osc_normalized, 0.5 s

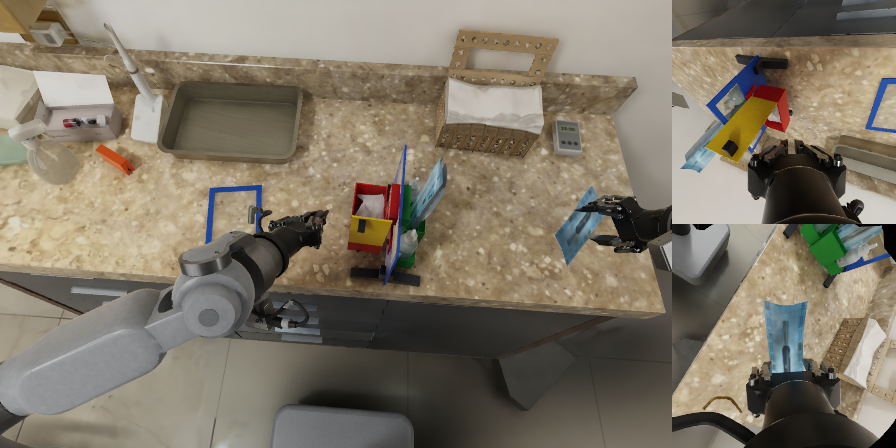R 547 -419 125, 44 21 -88, 71 52 48, 56. L 510 74 166, 71 -36 -60, 16 92 -36, 11. Camera 176 24 821, 43 3 -90, 8 -100 0

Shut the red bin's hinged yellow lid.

[-0.028, 0.195, 0.142, 0.340, 0.210, -0.182, 0.67, -0.282, -0.099, 0.058, -0.043, -0.158, 0.030, 0.86]
